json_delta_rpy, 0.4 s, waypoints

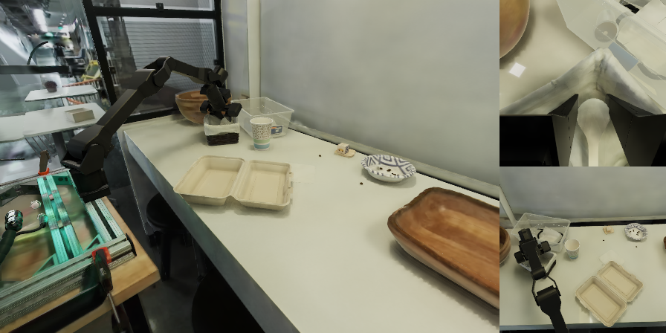R 596 205 74, 51 19 -84, 35 -94 0, 31. Camera -60 -685 392, 59 67 -45, 74 -67 -3

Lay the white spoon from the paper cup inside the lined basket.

{"arm": {"position": {"x": 1.8, "y": 1.5, "z": -5.0}, "rotation": {"roll": -0.1, "pitch": -0.3, "yaw": 0.1}, "grip": 0.31}}
